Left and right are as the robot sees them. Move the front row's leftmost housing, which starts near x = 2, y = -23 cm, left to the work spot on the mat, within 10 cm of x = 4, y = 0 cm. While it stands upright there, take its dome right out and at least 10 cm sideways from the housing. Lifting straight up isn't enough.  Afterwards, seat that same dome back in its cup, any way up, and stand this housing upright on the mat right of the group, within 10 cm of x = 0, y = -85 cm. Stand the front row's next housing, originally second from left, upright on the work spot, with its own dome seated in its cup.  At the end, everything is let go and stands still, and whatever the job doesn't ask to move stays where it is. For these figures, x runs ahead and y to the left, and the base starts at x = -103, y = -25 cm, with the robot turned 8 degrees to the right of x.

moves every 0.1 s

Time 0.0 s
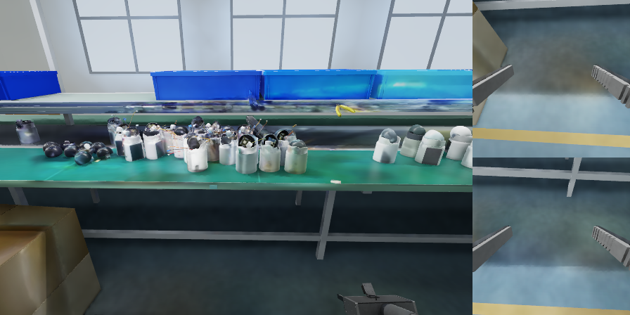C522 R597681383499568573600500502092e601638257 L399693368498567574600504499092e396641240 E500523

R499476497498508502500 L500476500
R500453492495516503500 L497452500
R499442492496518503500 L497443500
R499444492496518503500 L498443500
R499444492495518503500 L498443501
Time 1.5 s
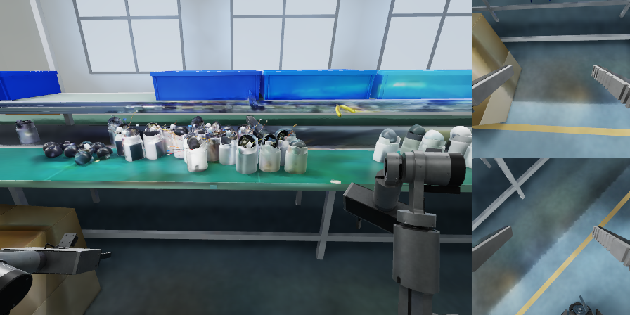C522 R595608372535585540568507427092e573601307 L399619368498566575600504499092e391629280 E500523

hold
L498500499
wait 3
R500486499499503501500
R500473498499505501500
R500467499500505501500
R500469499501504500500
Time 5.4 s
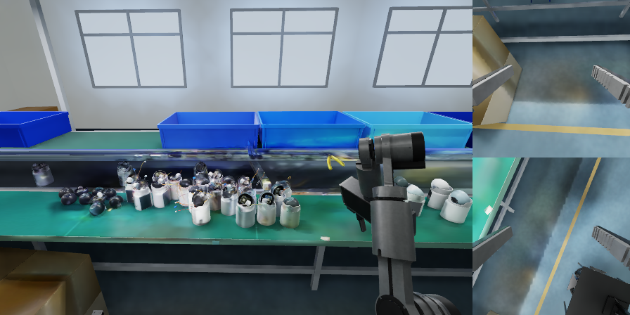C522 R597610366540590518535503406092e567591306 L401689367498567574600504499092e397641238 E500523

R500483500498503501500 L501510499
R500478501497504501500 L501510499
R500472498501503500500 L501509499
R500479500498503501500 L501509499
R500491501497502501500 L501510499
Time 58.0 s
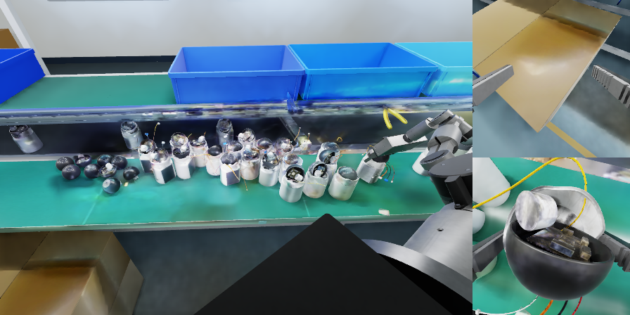C541 R647661436487591540596502527084e616586347 L340698283455567559582504558092e415634179 E465541

R500504500
R500504500
R500504500
R500504500
R500504500
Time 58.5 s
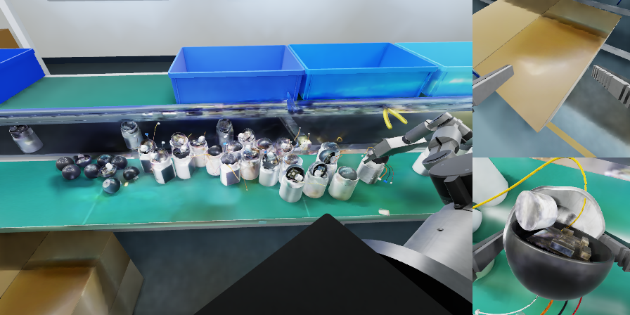C541 R647662436487591540596502527085e617586347 L340698283455567559582504558092e415634179 E465541

R500504500
R500500500
R500500500
hold
hold
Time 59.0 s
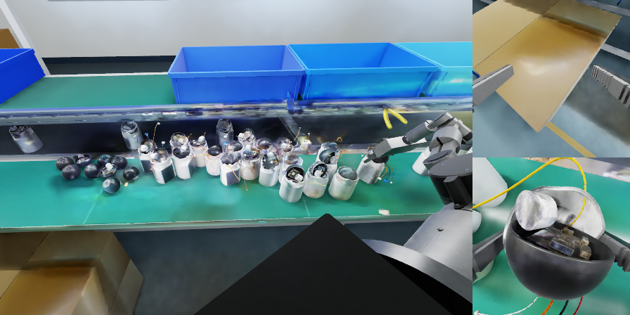C541 R647662437487590541596502527085e617586347 L340698283455567559582504558092e415634179 E465541

R500500500500500500514
R500500500500500500509
R500500500500500500506
hold
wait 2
R502482492
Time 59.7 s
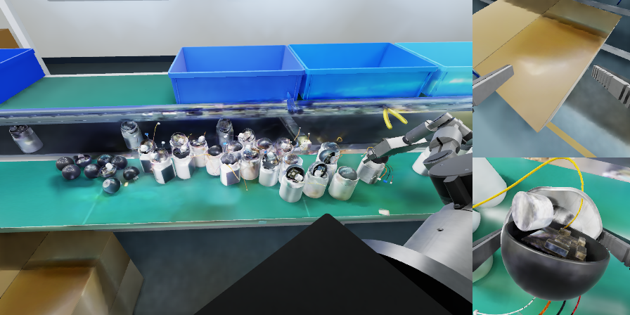C541 R648661436487590541596501527093e617586347 L340698283455567559582504558092e415634179 E465541

R505465484
R503461482
R503460482
R504459482
R505459482
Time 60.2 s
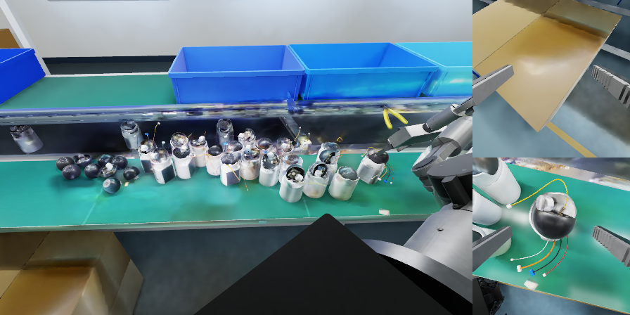C541 R650641426487591540596502527093e613591347 L340698283455567559582504558092e415634179 E465541

R503477490
R501494497
hold
hold
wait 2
R499499500e500499500
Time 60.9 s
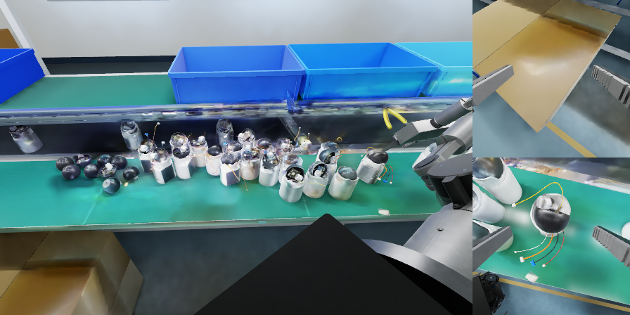C541 R651637425488591541596501527093e613590347 L340698283455567559582504558092e415634179 E465541

R497499500499502500500e498501501
R494499500498505500500e495504501
R490499500497506499500e493507501
R485499501497507498500e490509500
R480498501497508498500e488511500
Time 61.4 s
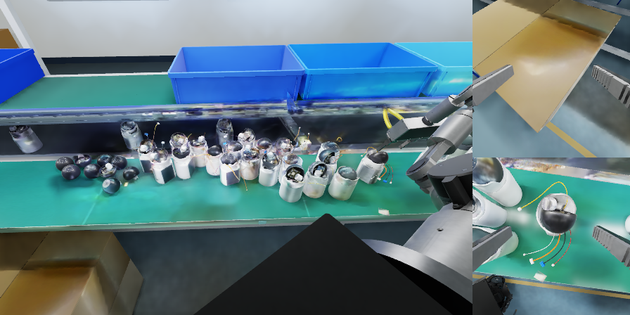C541 R646636425493592538599501516093e610594347 L340698283455567559582504558092e415634179 E465541

R475497501497509498500e487512500
R469497502497509498500e485513500
R462497503498509498500e484514499
R456497502499509498500e482515498
R450497500499508498500e481516497
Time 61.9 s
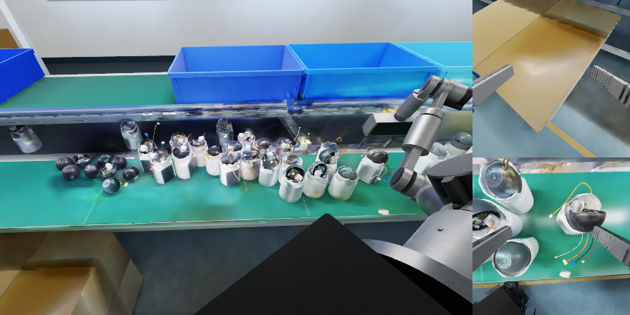C541 R627634426503594534600497498093e602601347 L340698283455567559582504558092e415634179 E465541

R444498499500507498500e481516496
R439499496501507498500e481516495
R436501492502506498500e481516494
R434502489502504499500e482515493
R433503485502503500500e482514493
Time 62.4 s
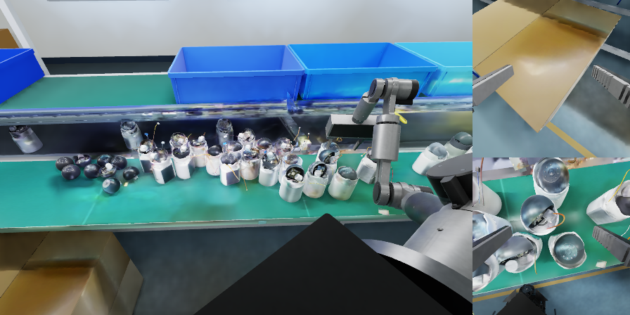C541 R594634422510593536599495485093e592609344 L340698283455567559582504558092e415634179 E465541

R434503481503503501500e483513493
R436504477503502501500e484512492
R441506475502501501500e485511493
R447506474502500502500e486509493
R454505475e488508494
